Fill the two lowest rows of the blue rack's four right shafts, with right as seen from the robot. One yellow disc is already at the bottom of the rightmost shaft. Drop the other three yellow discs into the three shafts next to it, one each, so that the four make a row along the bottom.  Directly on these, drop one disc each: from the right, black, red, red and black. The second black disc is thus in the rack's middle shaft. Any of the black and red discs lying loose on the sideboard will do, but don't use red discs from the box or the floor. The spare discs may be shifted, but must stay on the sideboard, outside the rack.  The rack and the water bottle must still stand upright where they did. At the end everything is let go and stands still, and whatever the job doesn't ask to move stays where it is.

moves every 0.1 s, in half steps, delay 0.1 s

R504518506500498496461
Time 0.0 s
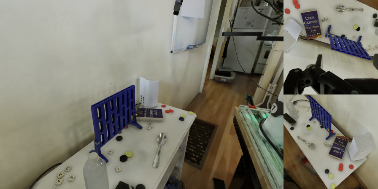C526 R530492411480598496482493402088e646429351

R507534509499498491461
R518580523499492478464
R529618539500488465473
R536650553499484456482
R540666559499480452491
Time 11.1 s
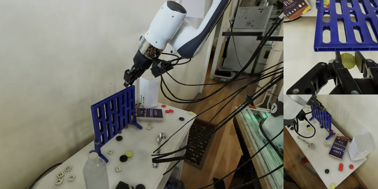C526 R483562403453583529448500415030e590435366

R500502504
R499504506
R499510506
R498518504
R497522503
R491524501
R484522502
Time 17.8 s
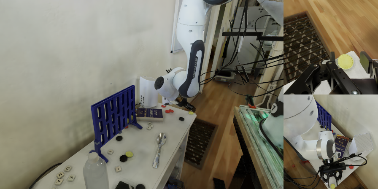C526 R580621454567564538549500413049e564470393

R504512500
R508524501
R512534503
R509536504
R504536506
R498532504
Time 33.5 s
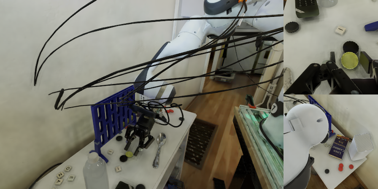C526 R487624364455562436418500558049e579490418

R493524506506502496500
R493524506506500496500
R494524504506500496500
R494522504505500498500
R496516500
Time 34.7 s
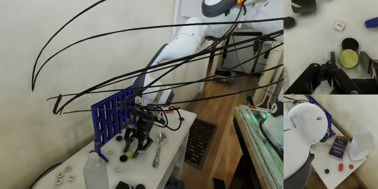C526 R486628364456564437418500558049e577492417

R501500503500502500460
R501498503500502500460
R504498502501500498463
R506498501501500498469
R506496501501500498469
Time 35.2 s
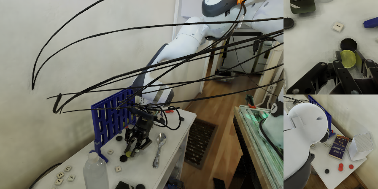C526 R486627365455564437419500558030e577491417

R506492502501500498469
R507488503
R509484504502498496490
R511478505503496497490
R519450511512486492490
R529422514521476487490
R538382514532460481490
R546348509540450478490
R551324509551442476490
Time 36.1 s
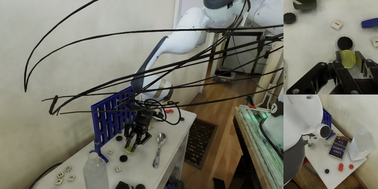C526 R486622368463571440413497550030e575481410

R556312511560436478490
R558320516565436480490
R559336521568436483490
R556360526569438486490
R553382529569440491490
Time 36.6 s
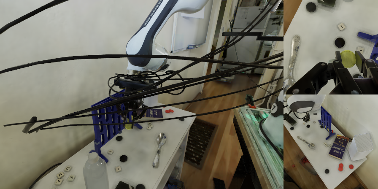C526 R486593371488592463401491510030e575451382

R543400532570442495490
R536412533570444499490
R527420533568446503490
R519424537568448509490
R509428534563450516490
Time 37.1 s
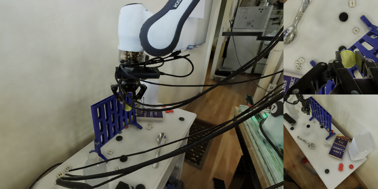C526 R485575377493600504405494469030e583439365

R506434533557452520490
R503442529550456521490
R499446528545458522490
R495456526538460523490
R493462525532460522490
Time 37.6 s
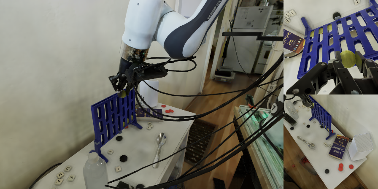C526 R479564383473590534420498440030e588435360

R492474523526462520490
R492484523523464518490
R491494520517468516490
R486500518514472513490
R486508513509476508490
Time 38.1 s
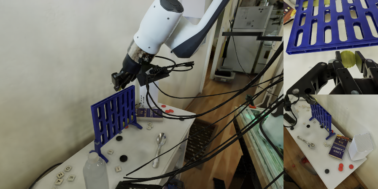C526 R475559388452579539436499423030e589435361

R483518510507480505490
R487520505503486503490
R492520503502490501490
R497516501500492500490
R502514501
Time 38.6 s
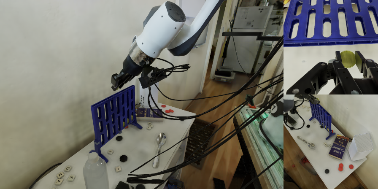C526 R472560390446575537443500418030e586436362

R506510502
R507510503
R507508503
R506506502
R504502502
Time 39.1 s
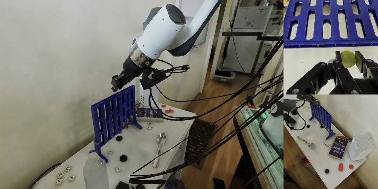C526 R472561390445575536445500416030e585437362

hold
hold
hold
R498508499
R498516499
R498518499
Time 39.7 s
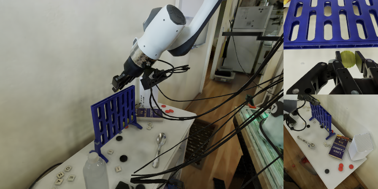C526 R473562390445576536445500416030e585437363

R496518498
R494512499
R493508501
R493504501
R495502502
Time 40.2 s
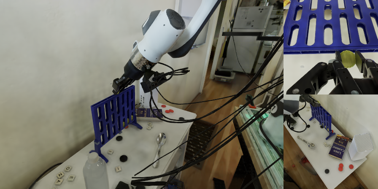C526 R473564390445576536445500416030e584438363

R496500500
R496500498
hold
hold
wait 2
R500498500
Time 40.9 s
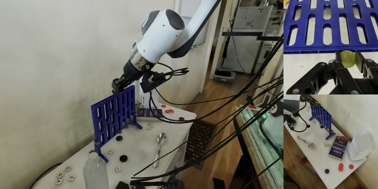C526 R472565390445576535446500416030e583438363

R503494499
R500494500
R499494502
R499496502
hold
R502502501
R502504501
R502504501
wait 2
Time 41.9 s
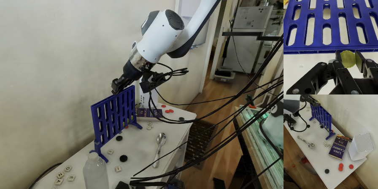C526 R472565390445576535446500416030e583438363

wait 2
R498500504
R498500506
R496502505
R496504505
R498506504
R499504502
hold
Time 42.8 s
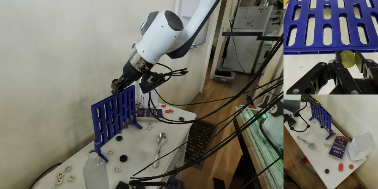C526 R472565390445576535445500416030e582439363

hold
hold
hold
R499500502502500501518
R499498502502500501518
R499496502500500500518
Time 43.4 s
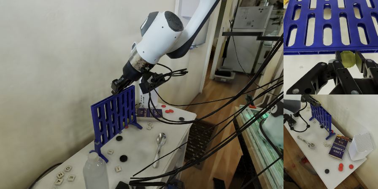C526 R472565390445576536446500416034e582439363

R500494500500500500512
R504492500
R509490499499502497500
R526480500499502493500
R543470501500504489500
